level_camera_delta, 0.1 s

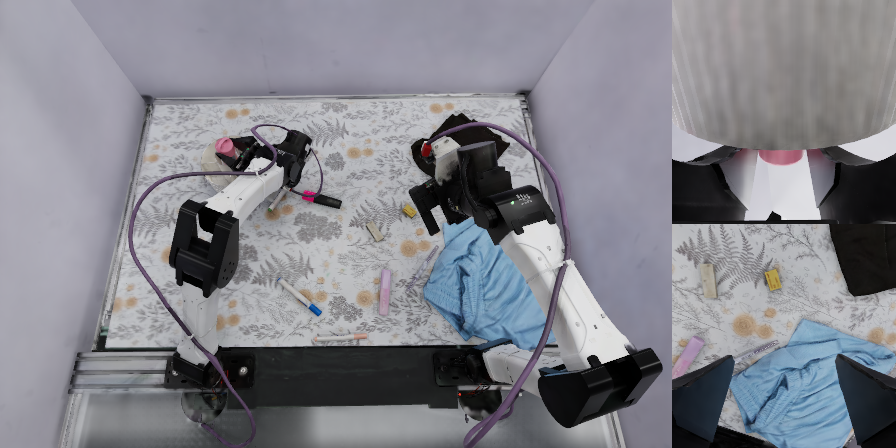R 220 705 318, -19 82 53, 86 -13 50, 93. L -270 758 491, -80 39 45, -49 -1 -87, 42. Camera 896, -1 93 37, 100 1 0

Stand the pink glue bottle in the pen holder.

R500500500500500500500 L500499500501500499528
